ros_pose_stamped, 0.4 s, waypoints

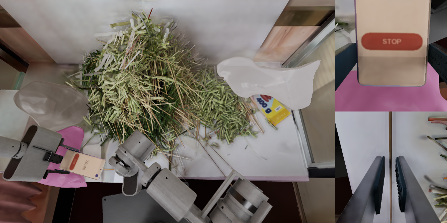R 377 -69 15, -1 0 -100, 98 -19 0, 11. L 451 179 112, -13 -26 -96, -91 41 1, 76. Base. Camera 331 -198 776, 35 -3 -94, -17 -99 -3
right_pose: {position: {x: 0.3774, y: -0.0690, z: 0.0151}, orientation: {x: -0.772, y: -0.636, z: 0.003, w: 0.000}}
right_gripper: {position: 0.0114}
left_pose: {position: {x: 0.4510, y: 0.1793, z: 0.1120}, orientation: {x: 0.539, y: -0.829, z: 0.077, w: 0.126}}
left_gripper: {position: 0.0758}
base: {forward: 0.0000, left: 0.0000, turn_left: 0.000}

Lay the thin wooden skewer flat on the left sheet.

right_pose: {position: {x: 0.3780, y: -0.0685, z: 0.0373}, orientation: {x: -0.771, y: -0.637, z: 0.001, w: 0.002}}
right_gripper: {position: 0.0298}
left_pose: {position: {x: 0.4510, y: 0.1789, z: 0.1124}, orientation: {x: 0.544, y: -0.826, z: 0.080, w: 0.125}}
left_gripper: {position: 0.0641}
